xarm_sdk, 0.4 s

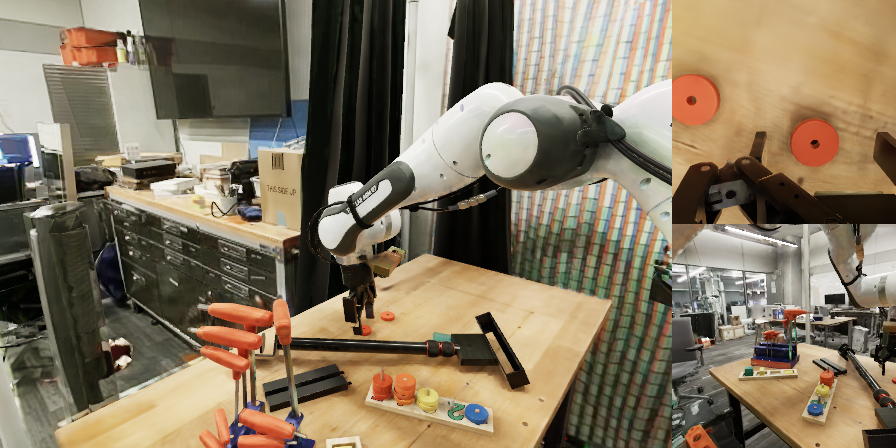R 661 -173 20, -16 -6 -98, -35 94 0, 74. Camera 132 450 497, 68 -68 -26, -71 -71 -1
arm.set_servo_cartesian([660.8, -172.5, 20.0, 179.9, -10.0, -159.4])
arm.set_gripper_position(782)

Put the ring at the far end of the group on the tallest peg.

arm.set_servo_cartesian([665.1, -174.2, 13.2, 180.2, -9.1, -158.6])
arm.set_gripper_position(784)
